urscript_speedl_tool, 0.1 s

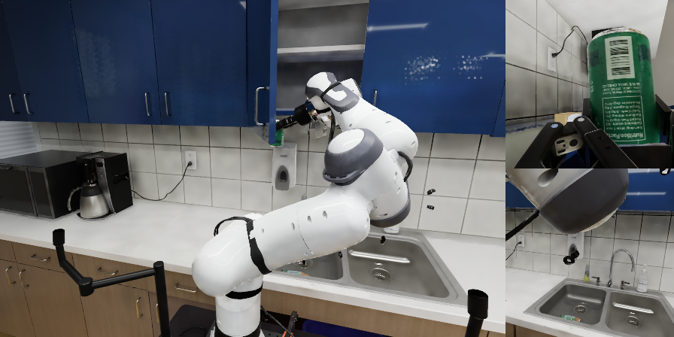R 90 118 1073, -75 46 48, -54 1 -84, 59. Camera 878, 0 25 97, 100 0 0

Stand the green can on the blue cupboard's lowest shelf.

speedl(in_tool([-0.209, -0.066, -0.173, 0.59, -0.01, 0.30]), a=5)
rq_move(201)
